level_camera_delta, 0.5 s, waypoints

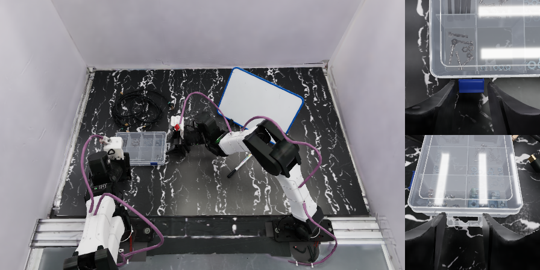R -138 914 490, -97 25 -2, -1 1 100, 42. L -305 920 408, 0 62 79, 100 0 0, 38. Camera 957, -1 86 51, 100 1 0

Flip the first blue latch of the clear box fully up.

R500500500500500500489 L500500500500500500489
